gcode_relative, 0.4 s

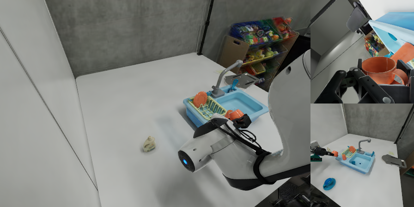R 502 24 185, 21 -97 -15, 62 24 -74, 68. Camera 285 537 640, 66 -36 -66, -47 -88 2

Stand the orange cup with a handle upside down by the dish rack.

G91 G1 X32.0 Y8.8 Z-14.7 A2.3 B-24.8 C-3.4 S27.4
